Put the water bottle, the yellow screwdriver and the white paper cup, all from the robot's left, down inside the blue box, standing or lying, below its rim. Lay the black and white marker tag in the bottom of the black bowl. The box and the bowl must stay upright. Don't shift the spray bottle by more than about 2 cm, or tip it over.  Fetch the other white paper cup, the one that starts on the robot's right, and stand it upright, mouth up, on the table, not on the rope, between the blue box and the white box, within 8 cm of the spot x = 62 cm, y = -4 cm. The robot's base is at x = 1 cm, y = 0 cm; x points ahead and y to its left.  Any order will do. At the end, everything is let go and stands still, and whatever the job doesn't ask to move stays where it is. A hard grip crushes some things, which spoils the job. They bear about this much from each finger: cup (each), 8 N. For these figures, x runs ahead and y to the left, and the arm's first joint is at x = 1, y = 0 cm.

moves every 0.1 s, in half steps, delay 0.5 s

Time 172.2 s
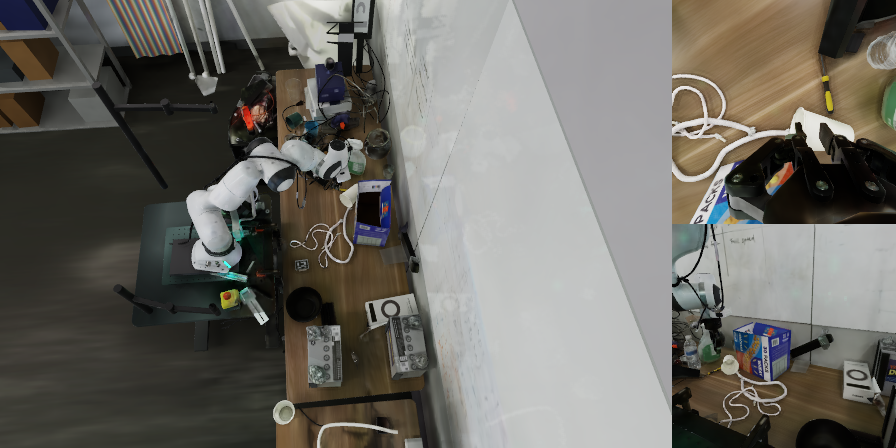C563 R502978548503600504544495590017e440835483

R499566474529522477500
R504562502523516483495
R511556520516514486514
R523540533510508490500
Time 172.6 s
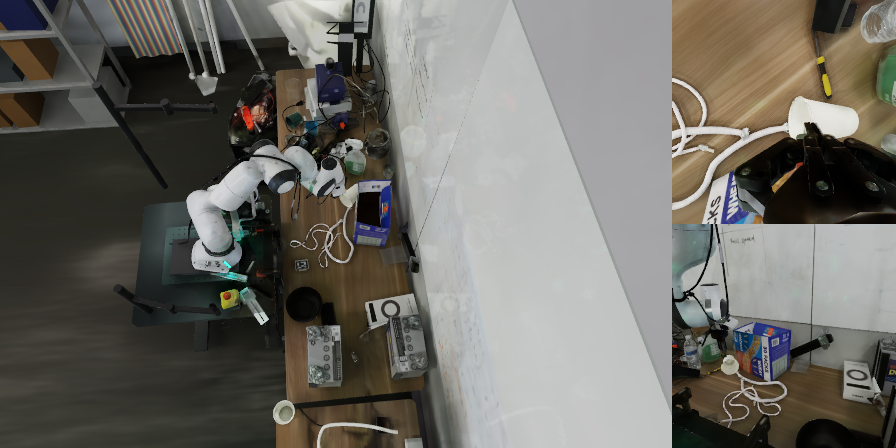C563 R506986540520596521553472580004e442838483

R533524537506506494500
R535504539504506494493
R533492537502508496486
R521482537498512498488
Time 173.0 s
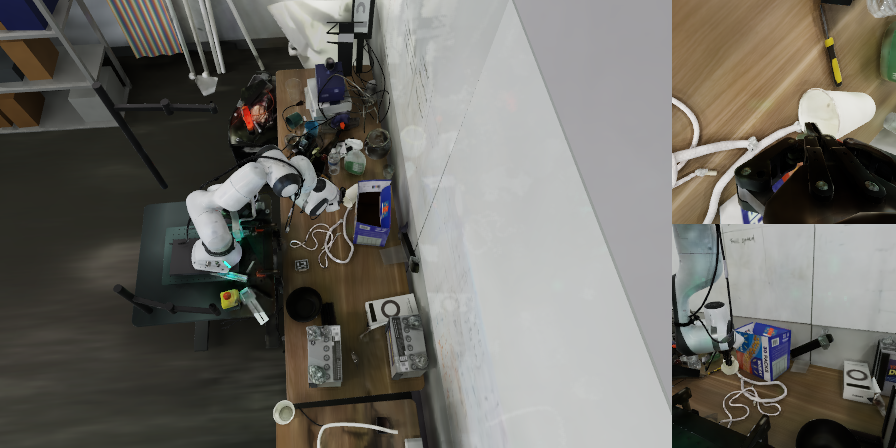C563 R506996536531590530556457571002e445848485

R513476534496514498500
R507474534492518500500
R503470534492520502500
R503468532492526504500
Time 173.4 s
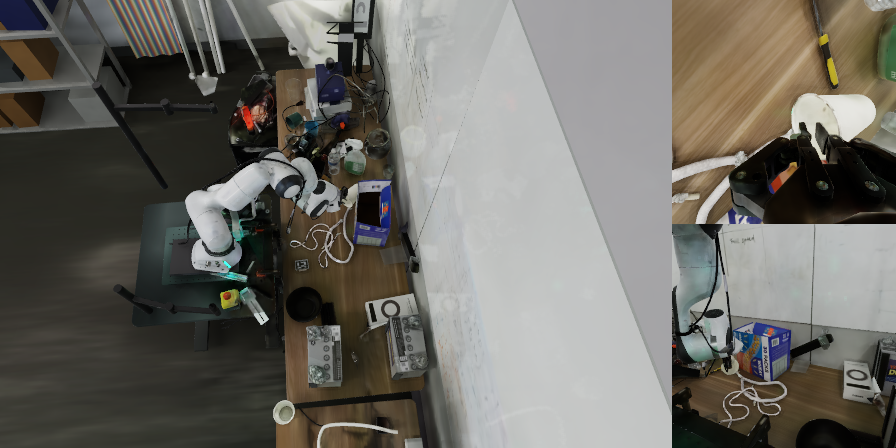C563 R511999541535588532556453568008e444854489

R505466530492532506495
R505468524492532506514
R505470520492528506500
R502478508494520506500
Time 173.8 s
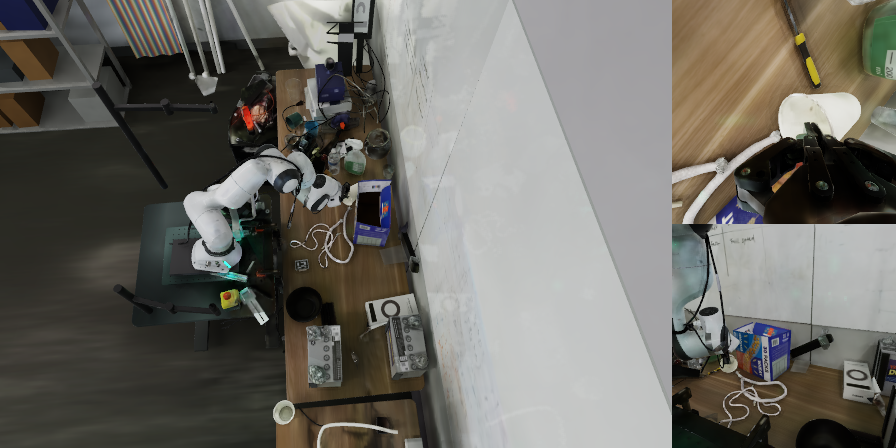C563 R513996547539588528560453565005e440854495

R500484498496512506492
R498490488496508504485
R498492484496506504488
R496492484498506504500
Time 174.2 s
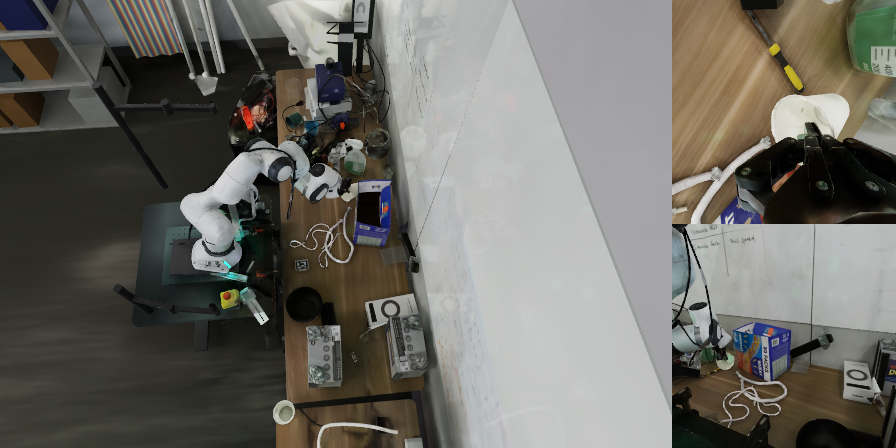C563 R514993553541589521569455557012e433853503

R494492488498504504500
R492492492
R492492494
R492492494
